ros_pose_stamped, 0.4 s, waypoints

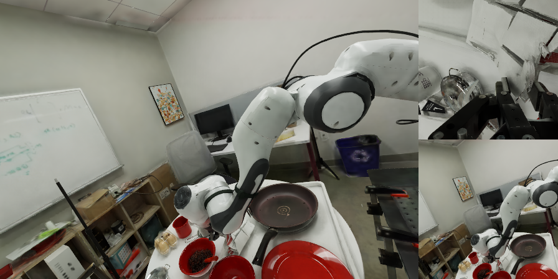R 733 172 96, 21 -48 -85, -22 83 -52, 28. Camera 260 602 626, 62 -76 -21, -77 -53 -35
pose: {position: {x: 0.7330, y: 0.1719, z: 0.0957}, orientation: {x: -0.134, y: 0.953, z: -0.261, w: 0.071}}
gripper: {position: 0.0280}

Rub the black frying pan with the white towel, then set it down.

pose: {position: {x: 0.7366, y: 0.1753, z: 0.0882}, orientation: {x: -0.135, y: 0.952, z: -0.267, w: 0.072}}
gripper: {position: 0.0619}
